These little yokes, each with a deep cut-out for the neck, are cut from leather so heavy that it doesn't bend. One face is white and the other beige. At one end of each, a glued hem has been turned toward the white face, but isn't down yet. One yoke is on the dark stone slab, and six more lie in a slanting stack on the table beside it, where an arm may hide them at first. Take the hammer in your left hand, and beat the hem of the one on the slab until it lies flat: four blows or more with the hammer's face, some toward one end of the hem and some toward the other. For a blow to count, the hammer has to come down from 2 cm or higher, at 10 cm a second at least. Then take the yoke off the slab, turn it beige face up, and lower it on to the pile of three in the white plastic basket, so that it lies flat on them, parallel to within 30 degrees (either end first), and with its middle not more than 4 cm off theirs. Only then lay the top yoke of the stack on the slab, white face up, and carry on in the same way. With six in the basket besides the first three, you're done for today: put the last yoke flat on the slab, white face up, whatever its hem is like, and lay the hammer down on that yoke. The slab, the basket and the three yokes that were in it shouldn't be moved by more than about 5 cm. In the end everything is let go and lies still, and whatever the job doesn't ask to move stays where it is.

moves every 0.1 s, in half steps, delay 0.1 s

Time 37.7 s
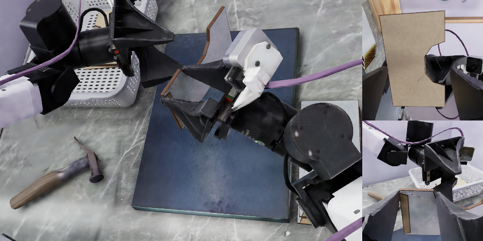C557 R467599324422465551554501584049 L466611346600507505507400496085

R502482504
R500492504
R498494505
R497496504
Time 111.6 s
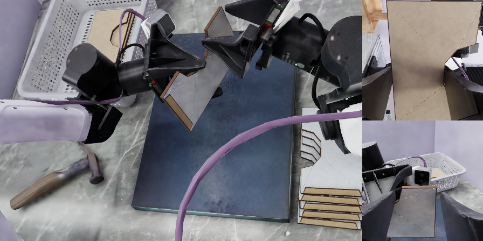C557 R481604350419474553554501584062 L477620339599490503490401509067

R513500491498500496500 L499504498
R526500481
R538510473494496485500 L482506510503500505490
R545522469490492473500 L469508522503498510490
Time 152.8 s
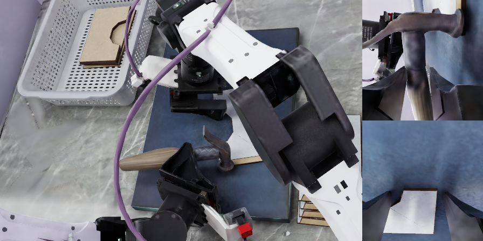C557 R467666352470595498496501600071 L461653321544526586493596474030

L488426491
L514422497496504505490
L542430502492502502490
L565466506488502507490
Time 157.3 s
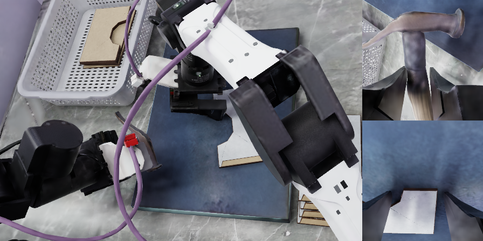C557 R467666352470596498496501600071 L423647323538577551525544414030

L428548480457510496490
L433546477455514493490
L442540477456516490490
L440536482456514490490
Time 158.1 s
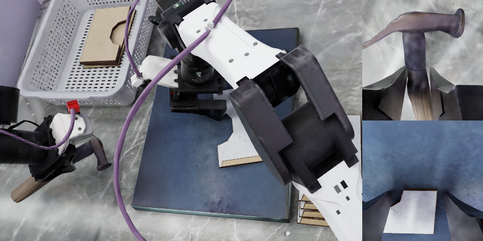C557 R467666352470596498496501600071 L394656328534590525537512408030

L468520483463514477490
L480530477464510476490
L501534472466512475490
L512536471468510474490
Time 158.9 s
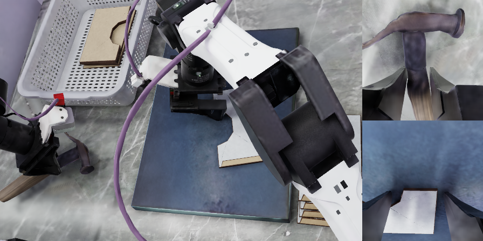C557 R467666352470596498496501600071 L384666330539592504537488408030

L529518473487502480490
L530522472487502480490
L531522469487502480490
L530524468487502480490
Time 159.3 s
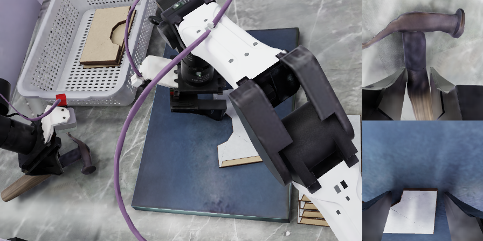C557 R467666352470596498496501600071 L383668331539592503537488408030

L531522465487502480490
L531518460487502480490
L532514458487502480490
L532510458487502480490
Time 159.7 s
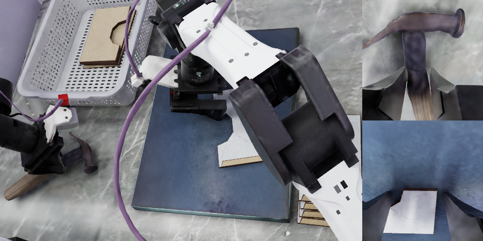C557 R467666352470596498496501600071 L383669332539592504537488408030

L532510458487502480490
L533508457485502481490
L531506460486502483490
L525500475490502485490
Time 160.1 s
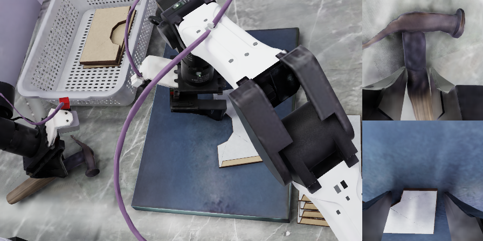C557 R467666352470596498496501600071 L385671329542591502537485408030

L518498483493502488490
L513500486493502492490
L506500490
L502500492
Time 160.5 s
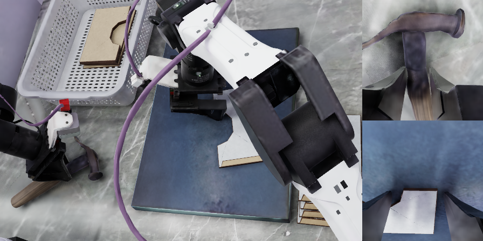C557 R467666352470596498496501600071 L387670328547588499535481408030

L500500496
hold
hold
hold
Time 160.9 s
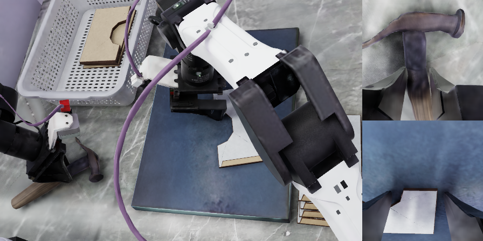C557 R467666352470596498496501600071 L387670327547588498534479408030

hold
R501504502500500500460 L498500501501500502540
R499508503500500500460 L498498501501500502540
R499508503500500500460 L498494501501500502540
R500508500500500500460 L493494508505500504521
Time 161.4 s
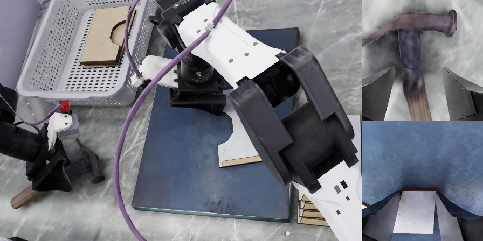C557 R467666353470595498496501600049 L388670325549587496534476409069

R500508500500500500460 L491480516505498504517
R500508500500500500460 L487464523506498503511
R500494500500502504490 L485438535501494497500
R500480500502504508490 L488414536493490490500
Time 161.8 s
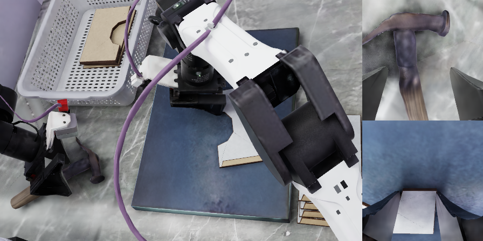C557 R467666353470595498496501600049 L388666326550587495535475410085

R498480501502504508490 L493430524491492491500
R498458501505508522490 L517438511480488484500
R498438501507512535490 L540442499470486478500
R500420500511514546490 L562440509467482473500
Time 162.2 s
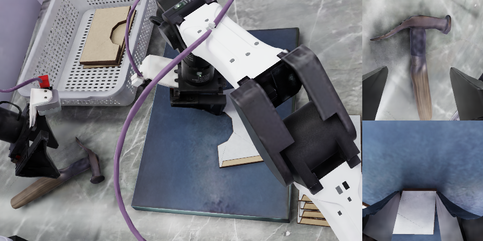C557 R467665352466594499497500600049 L388656330556582493538466414085

R501408502514516551490 L578440517468478470500
R490410510517514548490 L573454508473484476500
R487406514519514551490 L577454508470482475500
R484408513520514553490 L580454513470480475500
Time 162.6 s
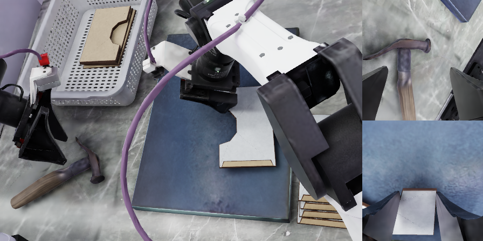C557 R470657351451587506505496600049 L398649332568572487539449423085

R489424508516512546490 L570458516475482479500
R493414508518512549490 L576456518474482478500
R492404514522512554490 L579454520473480476500
R491414509520510549490 L569458522477482478500
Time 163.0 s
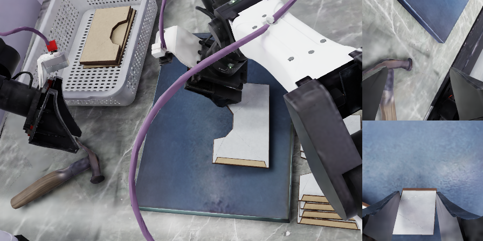C557 R472652350438577513513494599049 L408644334576562484539435434085

R492404511521510550490 L576456522476482477500
R490398515522510554490 L580454525475482475500
R490412507520508549490 L572458524479484477500
R495406507521508550490 L580458529479482475500
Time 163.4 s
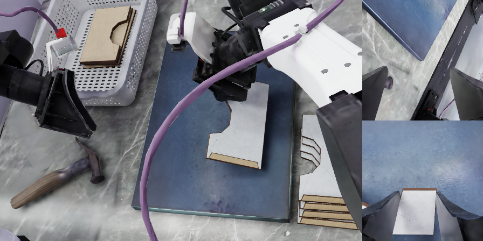C557 R473645350426564522522492597049 L419639336584551481535422448085

R494398510522510554490 L583458535479480475500
R495406507521508548490 L574462535485482476500
R498398508522508549490 L579462537484482475500
R498390508526508552490 L584460536480482472500
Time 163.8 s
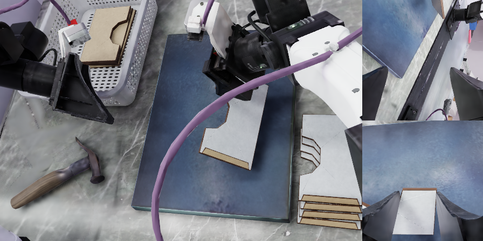C557 R475638350418549531531492595049 L429634338590540483531413462085

R498402505523506547490 L575466532484484475500
R502396504524506548490 L580462529483484473500
R501388506526508552490 L584452534485482472500
R501398502525506546490 L575448532493484474500
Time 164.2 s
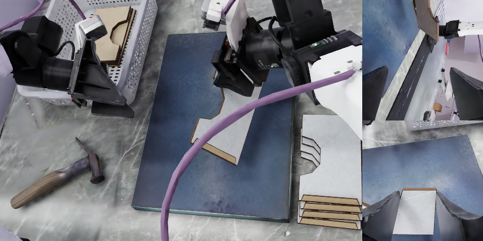C557 R476632350413532539539494592049 L439634340595528486526405480085

R504392500528506546490 L582434537495482471500
R507384501529508550490 L587424543495480466500
R510394497528506544490 L576430539497482470500
R513388495529508546490 L587426535494480464500
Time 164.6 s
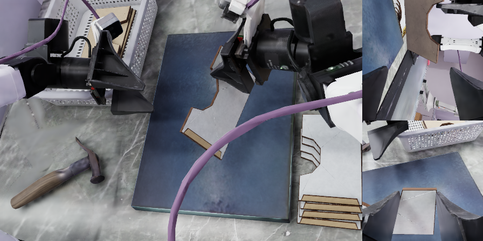C557 R477625350412513545545498589049 L448631343598519491519402493085

R513384495529510546490 L592424532493478463500
R514390492529510541490 L586430528495478466500
R517392493529512541490 L582446521494478469500
R518396495528512539490 L572456515496478472500
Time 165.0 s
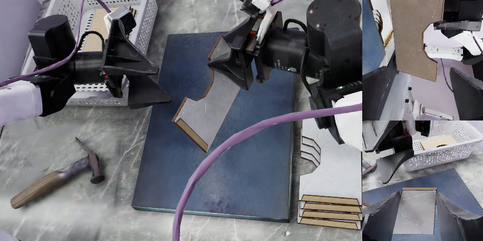C557 R478617350412496548548501588049 L458627344599509494509400503085

R521404497526514536490 L558460510500478475500
R522414499523514533490 L542458511506478478500
R521430500519514526490 L530460513510480481500
R517446502516512521490 L526466511513484486500
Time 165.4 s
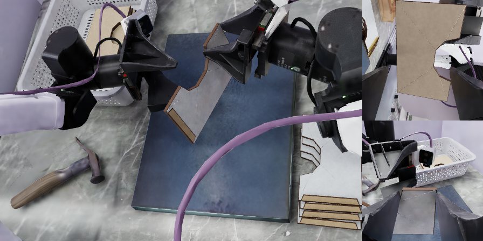C557 R479609349415482550550502586049 L464625343600502498502401510085

R516458505512510514490 L525472509514486488500
R515466506510510510490 L525476504513486491500
R515472506507508510490 L526478502513488491500
R515474506507508510490 L525480500513488491500
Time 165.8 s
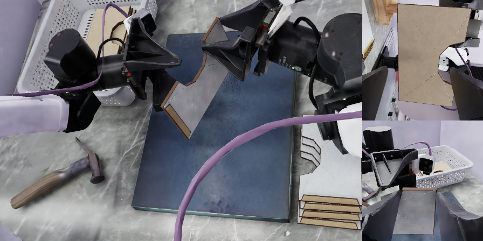C557 R479607349416479550551502586049 L467624343600501499501401510085

R515474506509508509490 L518478504515488490500
R512478505508508507490 L514478508516488491500
R509486504505506504490 L510478510516488491500
R504494503 L510478510514488492500
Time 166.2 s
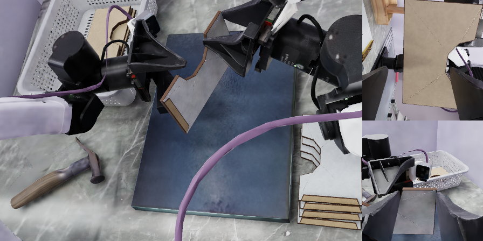C557 R481604349418474552554500584049 L468624342600501499501401510085

L510478510514490492500
L509478509514490492500
L508478507514490492500
L506480506514492492500
